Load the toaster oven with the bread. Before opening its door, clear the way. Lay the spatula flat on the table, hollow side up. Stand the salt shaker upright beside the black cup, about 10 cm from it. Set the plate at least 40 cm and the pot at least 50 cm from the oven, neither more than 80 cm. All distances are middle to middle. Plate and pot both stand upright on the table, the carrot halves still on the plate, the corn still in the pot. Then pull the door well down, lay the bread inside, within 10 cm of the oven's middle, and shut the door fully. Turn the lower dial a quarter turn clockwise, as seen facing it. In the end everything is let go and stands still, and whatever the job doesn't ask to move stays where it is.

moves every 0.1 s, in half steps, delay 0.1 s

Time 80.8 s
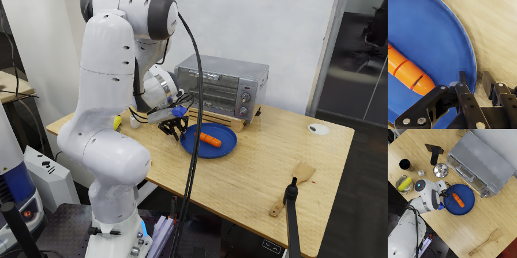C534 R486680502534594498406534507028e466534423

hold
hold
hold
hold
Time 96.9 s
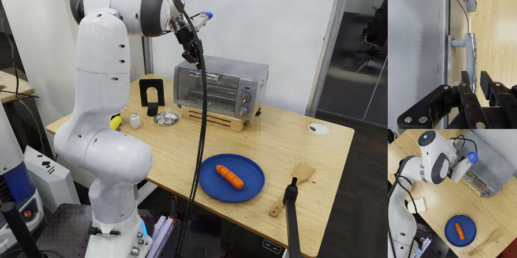C534 R507613537544590497459517411022e461533423

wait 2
R501506502502500501515
R503510503502500501515
R505520503502500501512
R509530505
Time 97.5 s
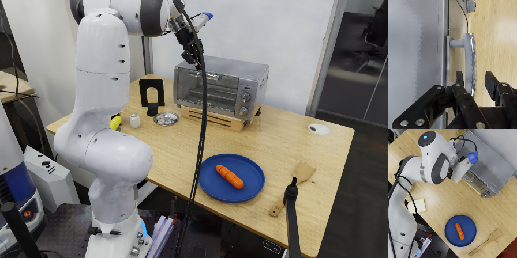C534 R507613536544590496458516411037e461533422

R511540505
R515548506
R514548508
R516548510
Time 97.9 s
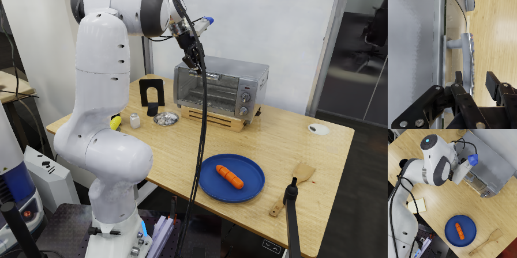C534 R508618535543590496459516410037e461533422

R516542510
R514538510507502498500
R506536500509502496500
R502528492512502493500
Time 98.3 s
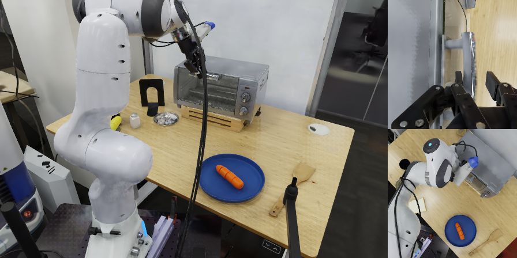C534 R509622535543590497459516410037e462533422

R492522475520502489500
R483514456527502484500
R474516435534502480500
R466520418539500479500
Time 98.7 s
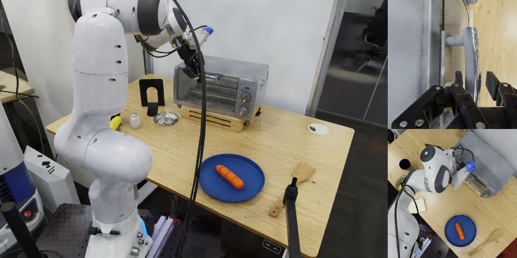C534 R508626533546589505459526412037e460531418

R461532407543500478500
R460540402545500479500
R469532423533500486500
R469536430535500487500
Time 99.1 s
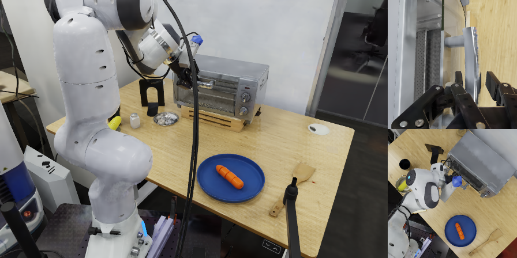C534 R503631522556580522464547420037e454526406

R471538438537500485500
R478530459532500488500
R474542458534500488500
R475546462539498486500
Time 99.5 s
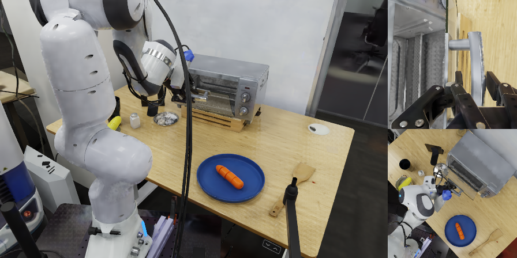C534 R500638512562571533467561428037e451524399

R478534475532498490500
R478546473534498488500
R479550478537498485500
R484536490531498486500
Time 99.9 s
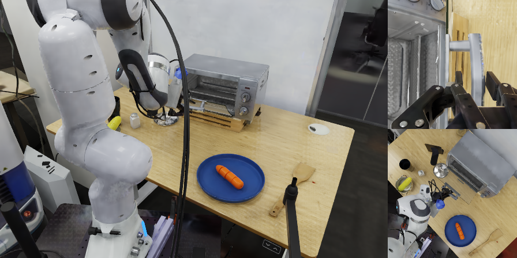C534 R497646505567559545473575440037e451524400

R481552493530498489500
R480560497532498488500
R482548506525498490500
R478562506520496493500
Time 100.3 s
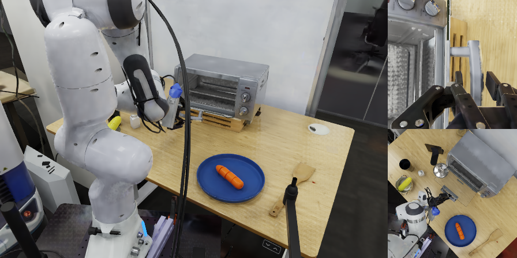C534 R496653500571550550477583449037e451525403

R477570508520496495500
R481554516517494498500
R478564513513494499500
R476568512513496499500
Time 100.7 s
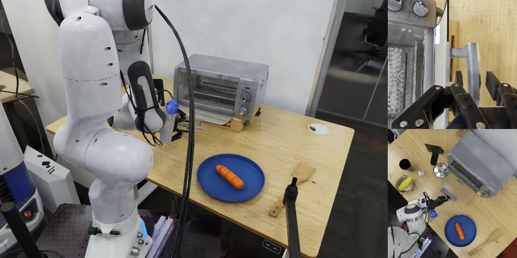C534 R495663497572545553480587454037e454528412

R467560506513496499500
R456554501511494499500
R441526497510494501500
R434504493508494502500
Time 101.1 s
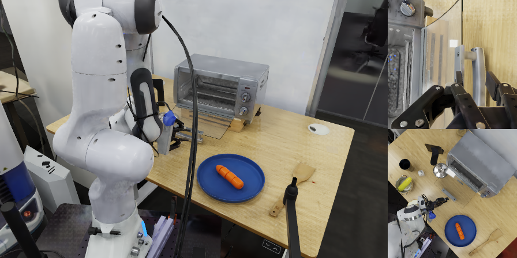C534 R492671494573542553481588456037e457531420

R438492492508496502500
R435474489508496502500
R431460486508496502500
R439456488508496502500
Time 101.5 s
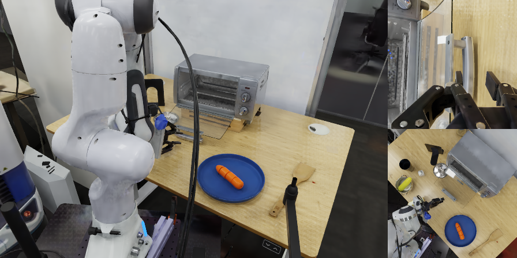C534 R484671490572542554481588457037e453531419

R448458492506496500500
R464470496506496502500
R477482502
R482490506
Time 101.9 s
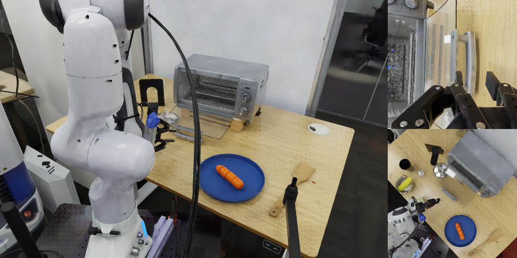C534 R479667488573541556482589458037e450529415

R483494508
R483498510
R483498510
R485498510
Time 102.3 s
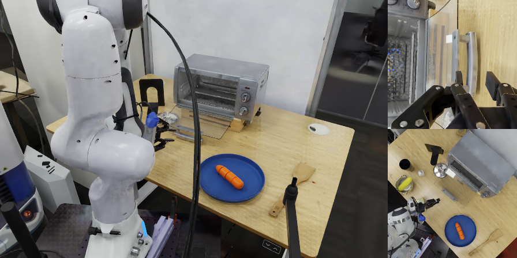C534 R479666488572540556482589459037e449528414

R490498508
R495498505
hold
hold
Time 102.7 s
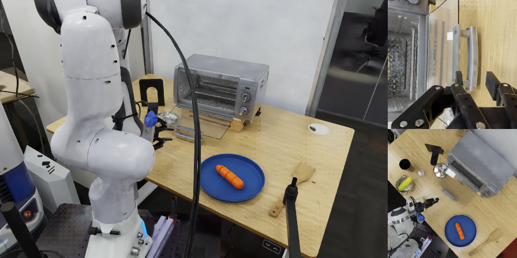C534 R477666489571541557482589459037e449528413

hold
hold
hold
hold
hold
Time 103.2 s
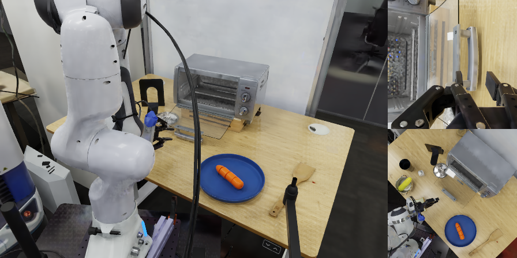C534 R477665489571541557481589459037e449528413

hold
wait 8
R493498496500502500518
R484492490500504500518
R463476478504506499515
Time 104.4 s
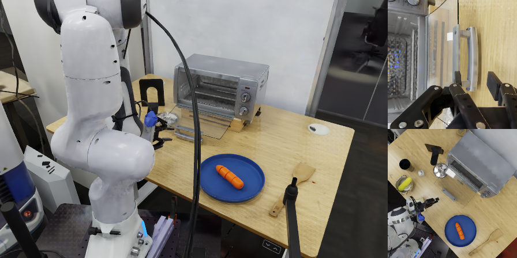C534 R477666489571541557481589459045e448528413

R447460467506506500505
R450454470507504498500
R446448463509502496500
R445446452510504494500
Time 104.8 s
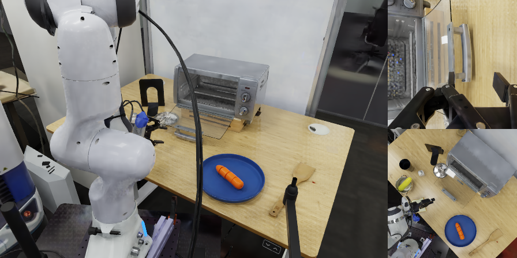C534 R468663485573542554476589462056e444526408

R438448444510506494500
R433454443510506492500
R433460441512506493500
R433466441512506493500
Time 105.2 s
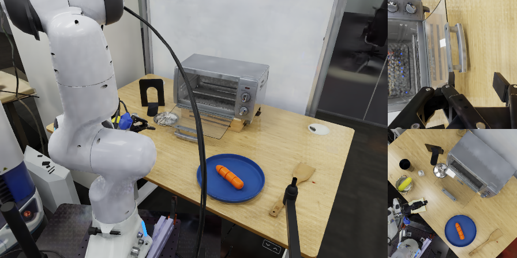C534 R456660477575542551473590466055e439525402

R458474458510504492500
R458480458510504492500
R454484456510508492500
R439488448512508495500
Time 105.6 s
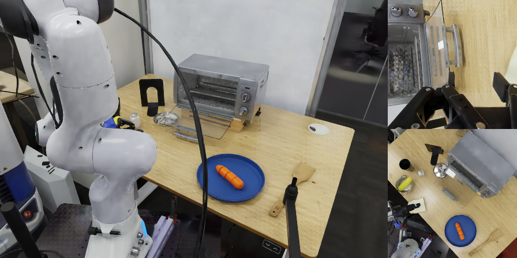C534 R448658470577539550472591470055e436525399

R448492461510506494500
R444496460509506496500
R444500456509510496500
R433500449509512496500
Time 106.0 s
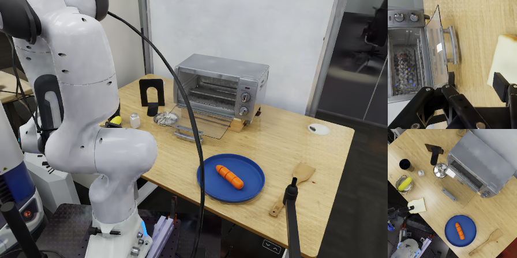C534 R439658464578538550471592475055e433526401

R446500461507508496500
R444508460507508496500
R443514458508510494500
R444516456508510494500
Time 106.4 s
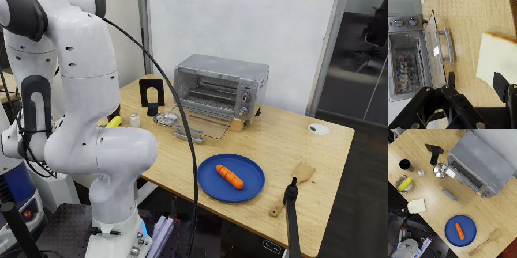C534 R429659458580537548469593480055e430529409

R447534459506508493500
R457544466503506495500
R468548471504506493500
R482548481502506492500
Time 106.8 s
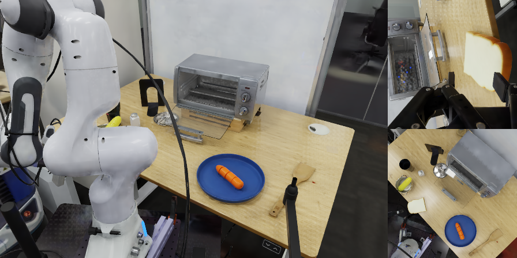C534 R422663453580537547468593482055e427533419

R490542491502504492500
R496536499504502493500
R498528506505498491500
R500520508506498491500
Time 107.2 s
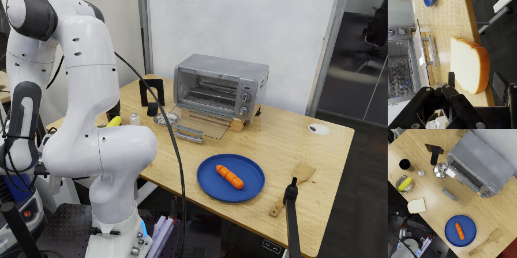C534 R419671450582538543467593482055e423540428

R500514508506496491500
R499512510506496491500
R501510511506496491500
R501510511506496491500
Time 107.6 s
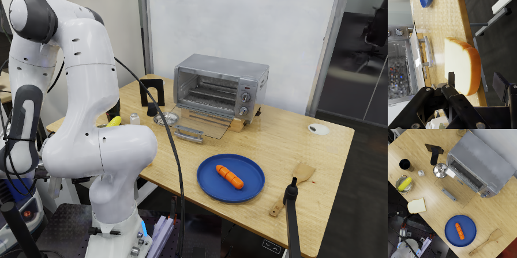C534 R418674449582537543467593482055e421544432

R503506511506496491500
R503500511506496491500
R505496512506494493500
R505492514506494493500
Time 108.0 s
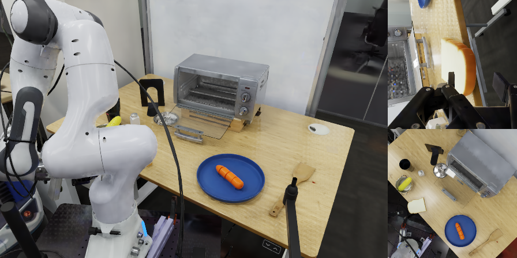C534 R418676449582537543467593482055e420546434

R505492514506494493500
R505490512506494493500
R506492510506496493500
R503496505503498495500
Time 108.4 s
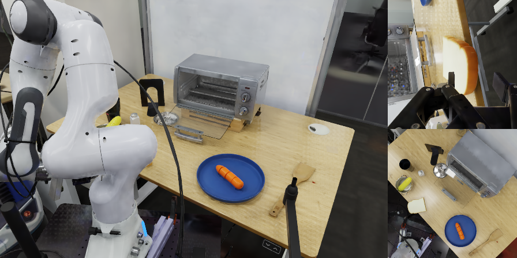C534 R418675450582535544469594483055e419546434

hold
hold
hold
hold
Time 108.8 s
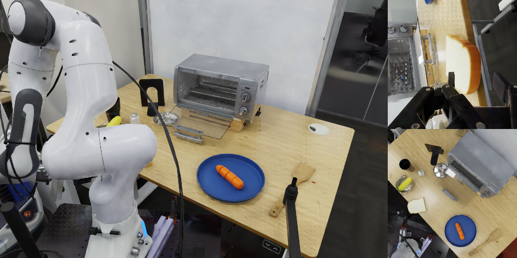C534 R419675450583533546471594484055e418546433

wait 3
R507502504
R511506505
R527512514
R538520519
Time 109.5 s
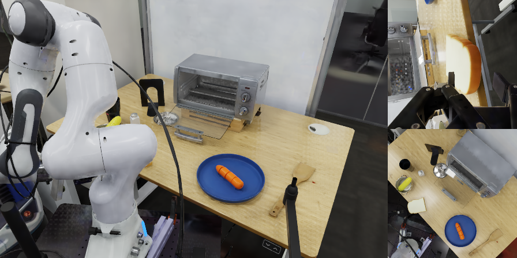C534 R419675451583533545471594484055e418547434

R536518514
R536522512
R535522509
R533522509
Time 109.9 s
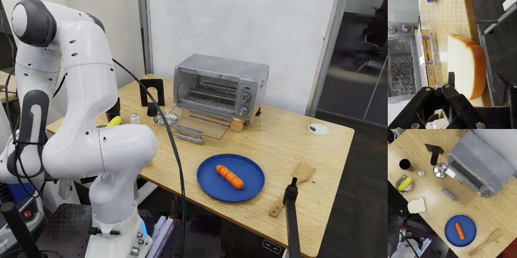C534 R424677455583531546473595485055e419548436

R531520506
R524516502498500506500
R521514499498500506500
R519514499497500505500
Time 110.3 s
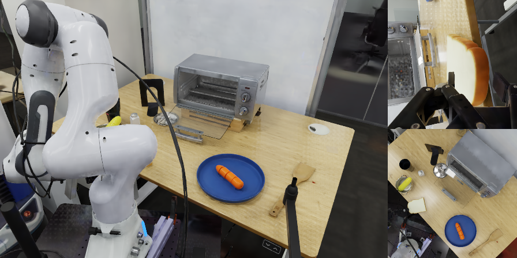C534 R428678457583531546473595485055e420548437

R521514499497500505500
R519514499497500505500
R519512499497500505500
R515512498497500505500
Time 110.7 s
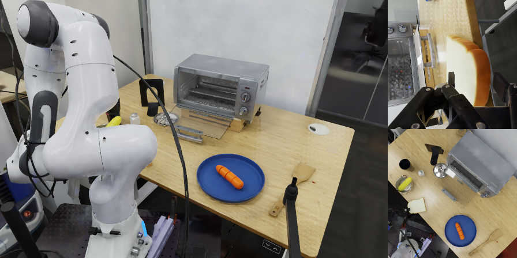C534 R429679458583531546473595485055e421548437

R511510497497500505500
R510510494497500505500
R508508494497500505500
R508508494497502505500
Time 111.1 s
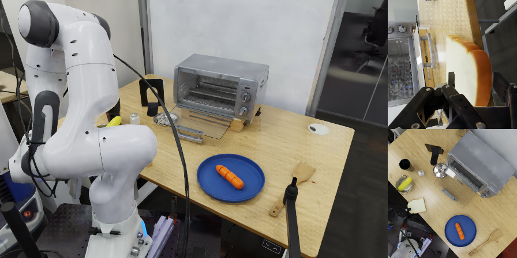C534 R430680458583531546473595485055e421549438

R508508494497502505500
R507506496
R505502497
hold
